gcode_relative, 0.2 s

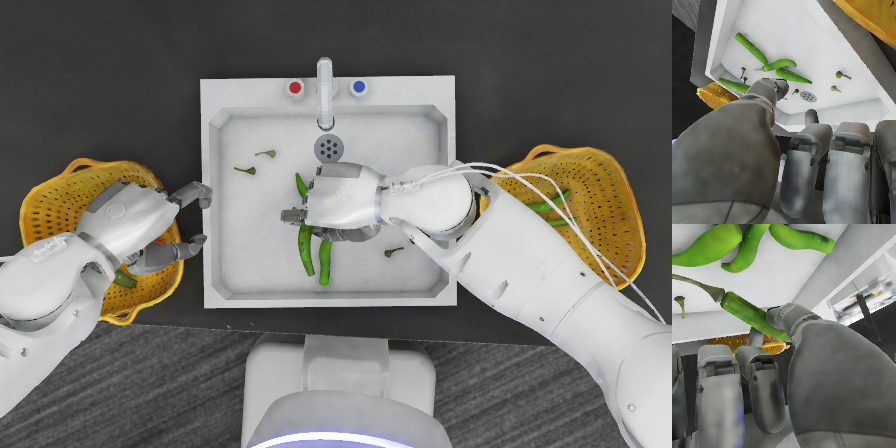R 417 46 100, -22 38 -90, -50 -83 -23, 13, tips -43 -83 193, -42 -103 192, -24 -75 101, -4 -76 95, 16 -83 86. L 423 191 149, -3 -37 -93, 100 -9 0, 36, tips -47 71 200, -45 114 199, -21 73 101, -1 75 98, 17 80 87. Camera 435 -1 856, -2 1 -100, 1 -100 -1

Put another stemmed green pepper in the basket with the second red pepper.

T1 G91 G1 X5.2 Y-7.0 Z12.4 A3.5 B4.9 C-4.2 S13.7
T2 G91 G1 X0.0 Y0.0 Z0.0 A0.0 B0.0 C0.0 S38.5
